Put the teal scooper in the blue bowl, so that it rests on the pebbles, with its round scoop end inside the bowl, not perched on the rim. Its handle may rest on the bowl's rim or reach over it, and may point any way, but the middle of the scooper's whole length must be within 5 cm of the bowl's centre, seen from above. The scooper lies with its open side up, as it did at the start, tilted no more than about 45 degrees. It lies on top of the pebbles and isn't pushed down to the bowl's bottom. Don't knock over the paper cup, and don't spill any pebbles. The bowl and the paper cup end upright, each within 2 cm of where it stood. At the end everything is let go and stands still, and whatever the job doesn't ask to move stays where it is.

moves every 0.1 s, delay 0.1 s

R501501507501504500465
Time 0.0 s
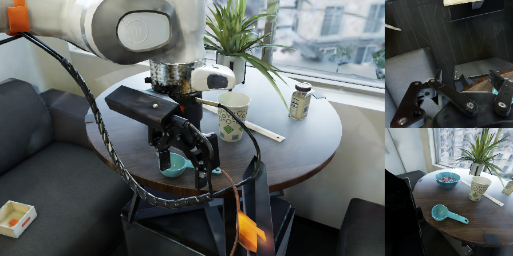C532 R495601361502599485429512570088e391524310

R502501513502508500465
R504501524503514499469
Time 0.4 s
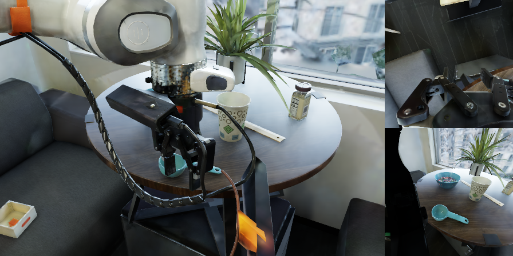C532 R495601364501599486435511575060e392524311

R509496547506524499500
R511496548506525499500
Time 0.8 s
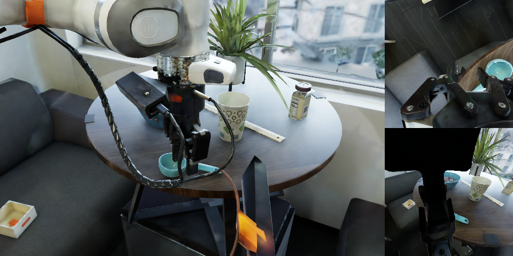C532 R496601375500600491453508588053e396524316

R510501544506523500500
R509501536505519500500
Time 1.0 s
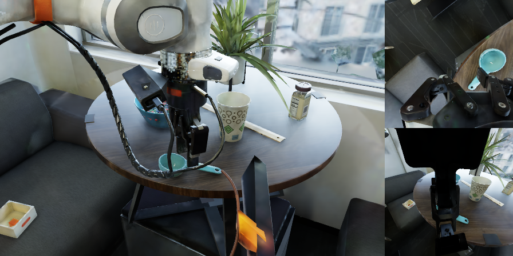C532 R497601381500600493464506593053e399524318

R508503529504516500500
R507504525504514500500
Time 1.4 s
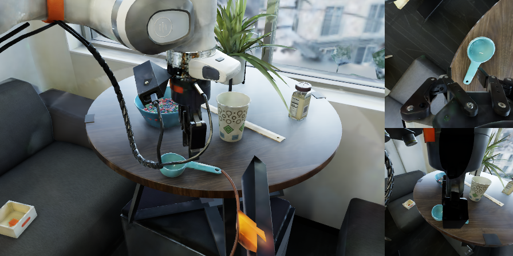C532 R499603388500600496479504598053e402524321

R503502516503508500500
R503502515503507500500
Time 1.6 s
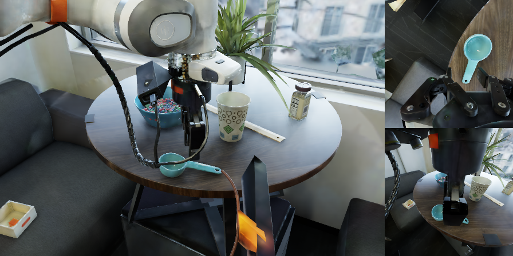C532 R500604390500600497484503599053e403524322

R503503514503507500500
R503504514503507500500
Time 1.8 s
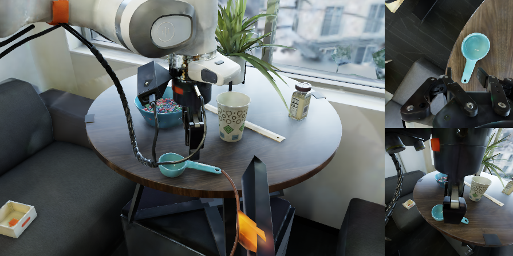C532 R500605391500600498486502599053e403524323

R502506514503507500500
R502504512502506500500
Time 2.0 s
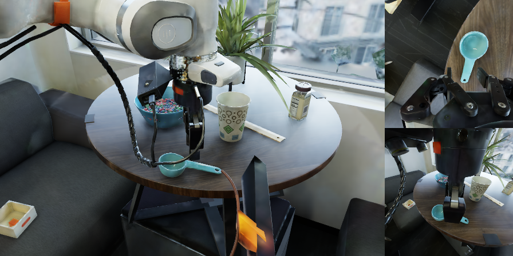C532 R500606392500600498489502599053e404524323

R501502510502504500500
R500501508502503500500
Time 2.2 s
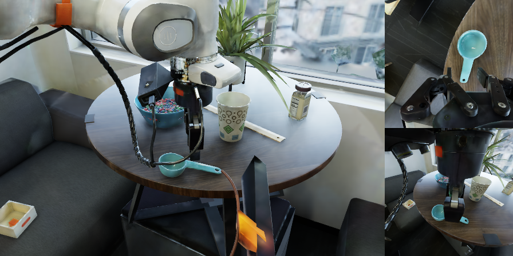C532 R501606393500600499491501600053e404524324

R500499507502502500500
R500499507
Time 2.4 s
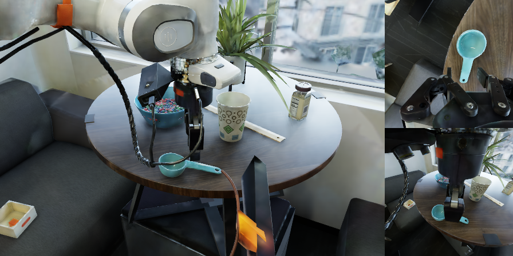C532 R501607393500600499492501600053e404524324

R500499507
R500499506
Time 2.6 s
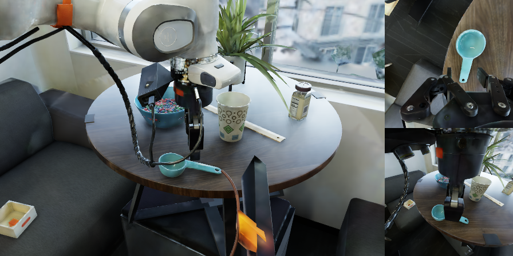C532 R501607394500600499492501600053e404524324

R500499504
R500499502
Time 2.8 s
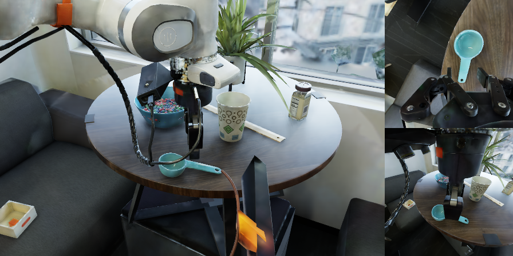C532 R501606395500600500493500600053e404524324

R501500501
hold
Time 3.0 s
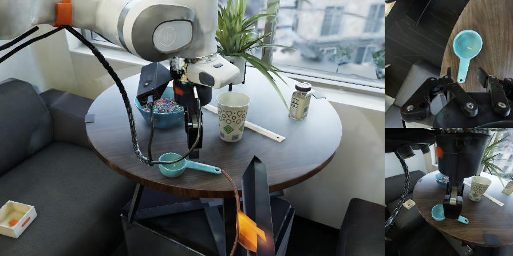C532 R501606395500600500493500600053e404524324

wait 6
R501506502500501500500
R502512505
R503523506500503500500
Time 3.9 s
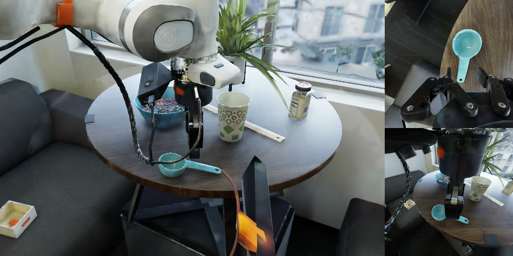C532 R501607395500600500494500600053e405525324

R502532506500503500500
R500536504500503500500
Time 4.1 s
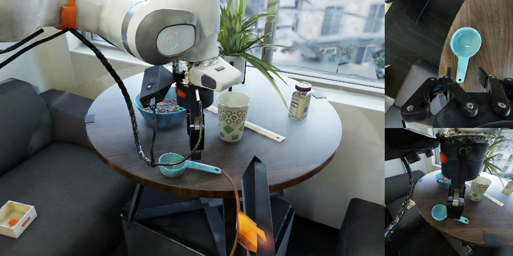C532 R502609397500600500495500600053e406525325

R498536501
R496529498
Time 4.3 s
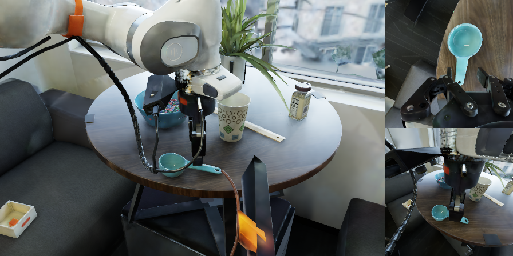C532 R503614398500600500496500600053e408525327

R495522497
R494513497500501500460
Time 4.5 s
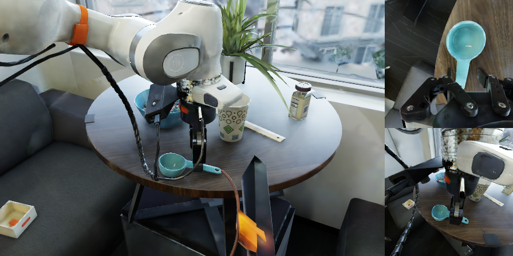C532 R503619398500600500497500600053e409526328

R494507497501500500460
R495503497501500500460
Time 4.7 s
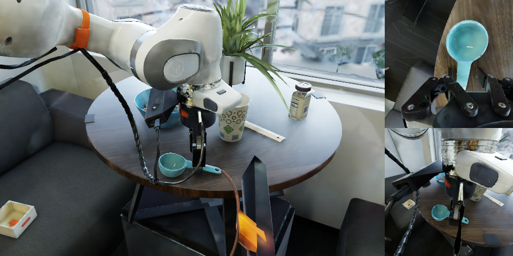C532 R503621398500600500497500600045e409526328

R495503497501500500460
R495503496500500500471
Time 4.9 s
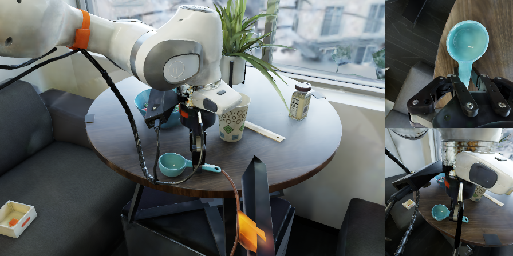C532 R503621398499600500497500600029e409526328

R495503496500500500473
R495503496500500500473
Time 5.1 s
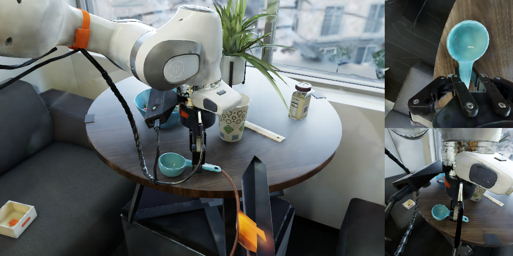C532 R503621398499600500497500600027e409526328

R495502496500500500473
R495502496
R496503496
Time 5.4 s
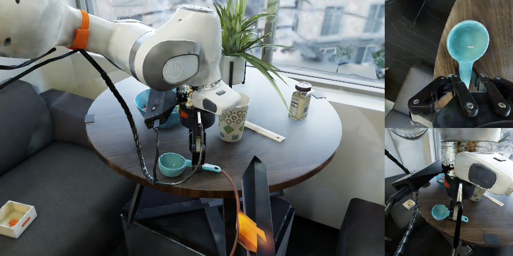C532 R503621398500600501497499600027e409526328

R496503497
R498503498
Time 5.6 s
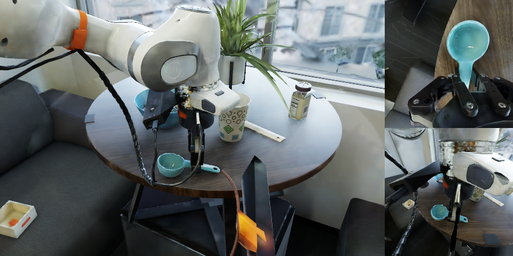C532 R502621398500600501497499600027e408525327

R499496499
R499490500
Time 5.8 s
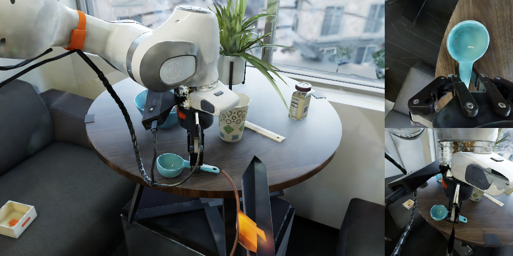C532 R502621397500600501497499600027e408525327

R498477503
R498464506
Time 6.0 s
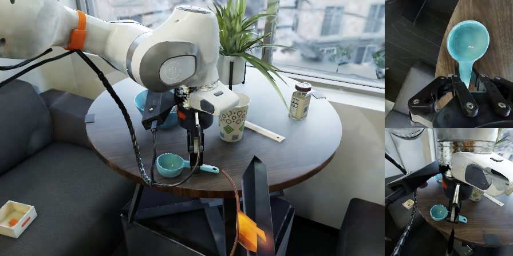C532 R502621397500600501497499600027e408525327

R496451513
R496441521
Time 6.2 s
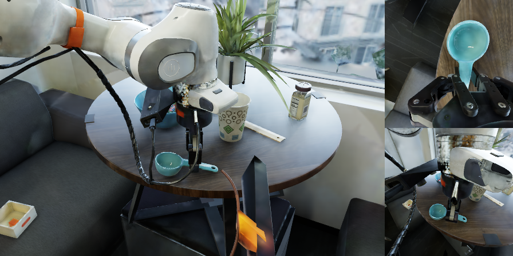C532 R501618397500600501497499600027e407525327

R496442528
R496447533
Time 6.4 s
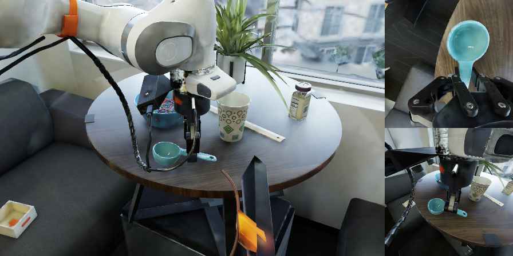C532 R500611400500600501497499600027e406525326

R498462526
R502475518
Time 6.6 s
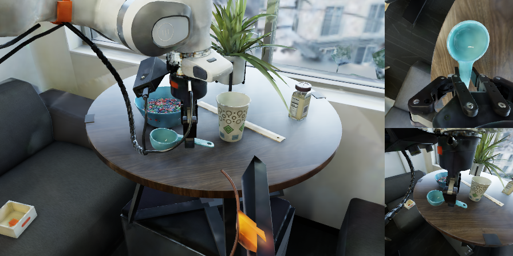C532 R498605403501600501497499600027e405525326

R505485511
R507490507
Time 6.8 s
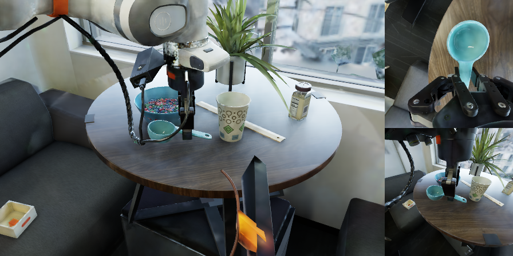C532 R497603405501600501497499600027e405525326

R507491507
R506490507
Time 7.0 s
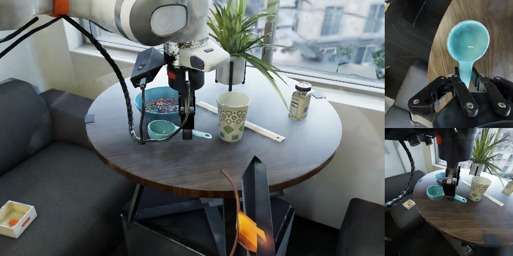C532 R497603405500600501497499600027e406525327

R507489507
R507488507
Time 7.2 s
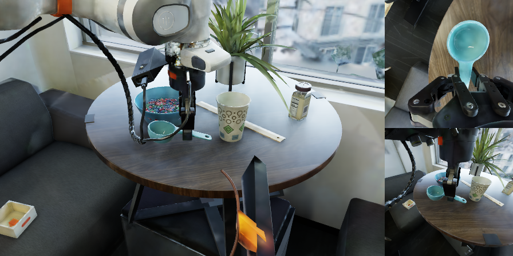C532 R497603405499600500497500600027e407525328

R505489506
R503491504
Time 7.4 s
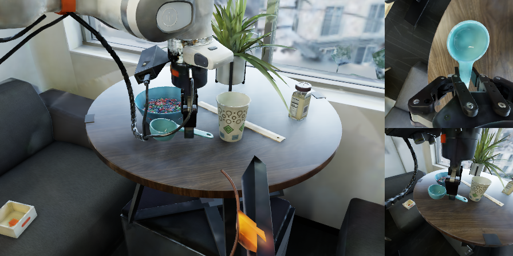C532 R498602406499600499497501600027e408525329

R501495501
hold
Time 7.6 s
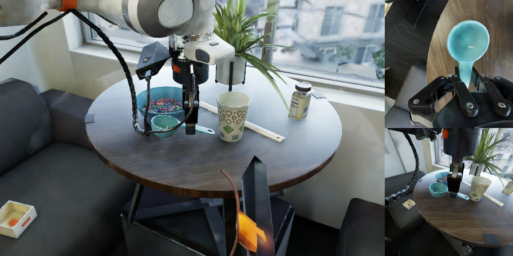C532 R499600407499600500497500600027e408526329

R499501498
R499502498
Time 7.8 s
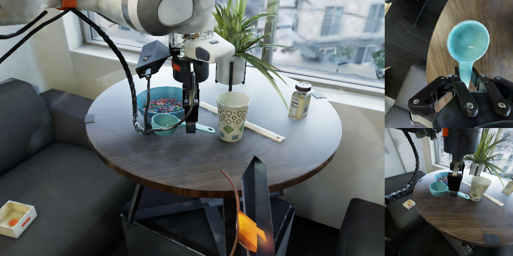C532 R499600407499600500497500600027e408526329

R499502498
R499502498
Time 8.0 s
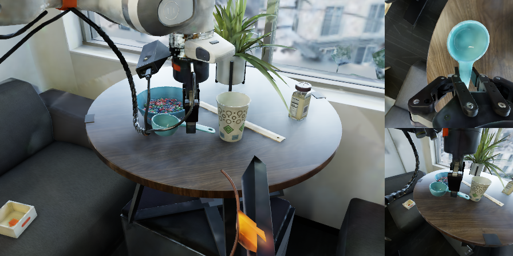C532 R499600407499600500498500600027e408526329

R498502499
R498502499
R498502499
R499501499
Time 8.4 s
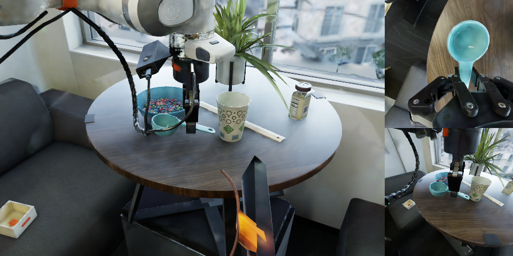C532 R499600407499600500498500600027e408526329

hold
hold
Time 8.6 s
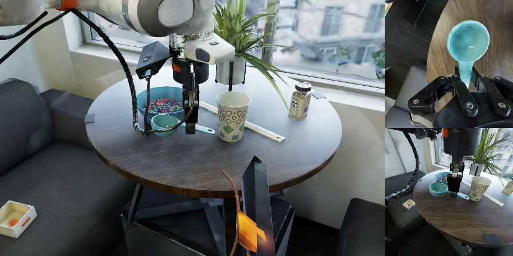C532 R499600407499600500498500600027e408526329

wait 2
R496496510
R493493521501500498490
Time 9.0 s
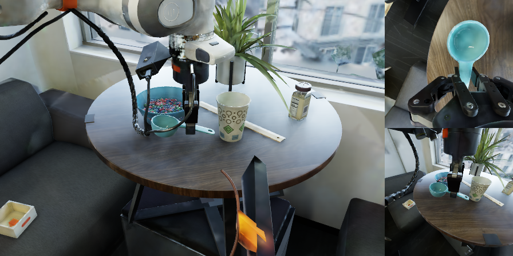C532 R499600407499600500498500600027e408526329

R490491535
R489490545
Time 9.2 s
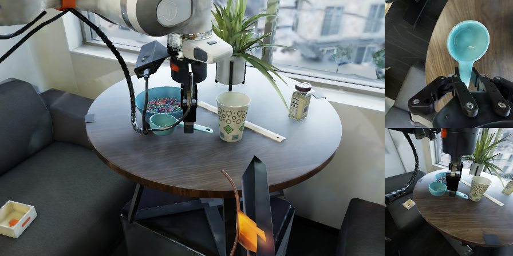C532 R497600409499600500497500600027e408526329

R492491547500500497490
R495494549
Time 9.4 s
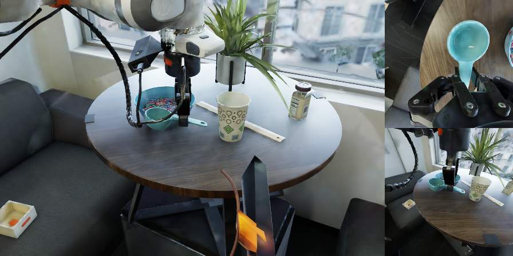C532 R494598415500600501497499600027e408526330

R497496550
R499498547499501498490
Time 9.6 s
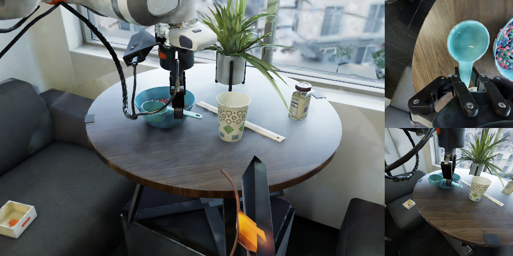C532 R492597421501600502497498600027e409526332

R499499548498501498490
R498499549498501497490
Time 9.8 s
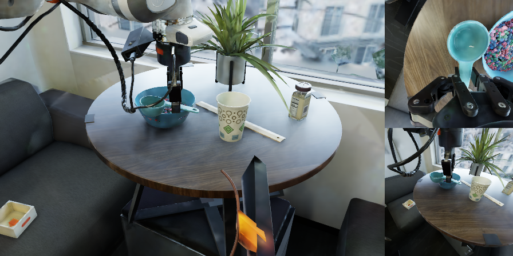C532 R490597428501600503497497600027e410527335

R499499546497500497490
R499501546497500497490
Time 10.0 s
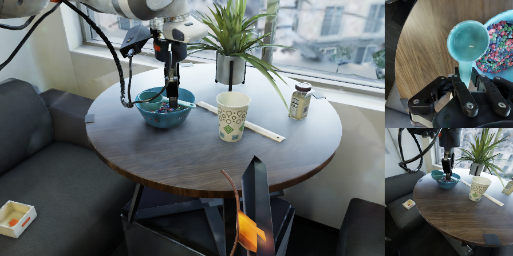C532 R488597435502600503497497600027e412528338

R499503547496500497490
R500504543496501497490
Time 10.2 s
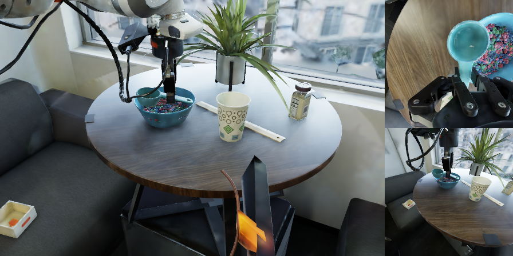C532 R487598440502600504497496600027e413529341

R500509542496501497490
R501512538497501498490
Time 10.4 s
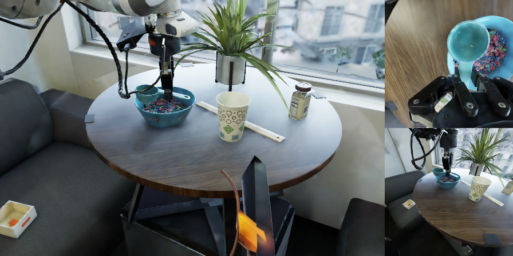C532 R485599447503600503497497600027e415531345

R503512534497501498490
R505514526497501498490
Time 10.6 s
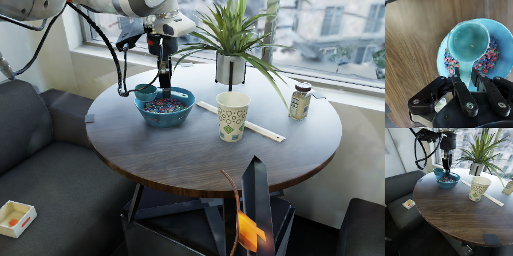C532 R483601453503600503497497600027e416533349

R507514520497500498490
R507513515497500498490
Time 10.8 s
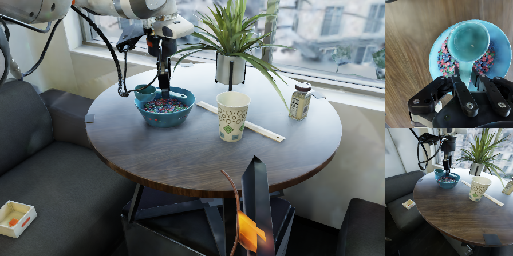C532 R482603456503600503497498600027e418534351

R508512512498500497490
R508509510498501497490
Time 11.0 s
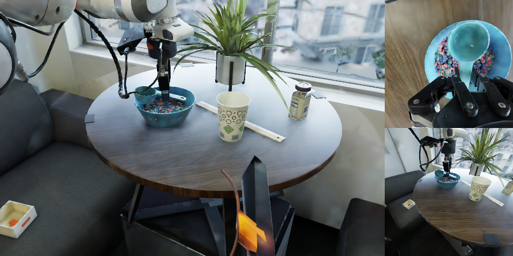C532 R482605457502600502497498600027e418535353

R509508509499501497490
R509508509499500497490
